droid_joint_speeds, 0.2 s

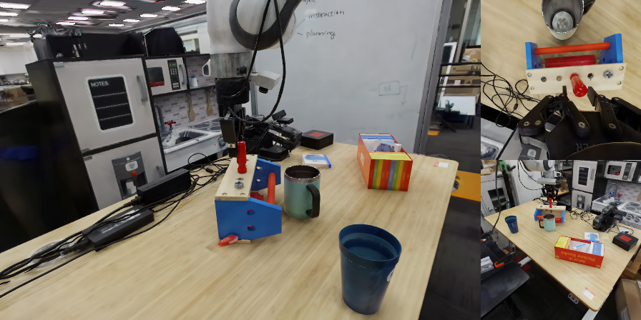R joints -9 50 24 -83 -24 130 -6, 712 116 179, 0 1 -100, -44 90 1, 46. Camera 310 562 386, 61 -70 -36, -77 -64 -6

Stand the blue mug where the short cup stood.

[-0.09, -0.19, 0.03, -0.27, 0.01, 0.07, 0.00, 0.48]
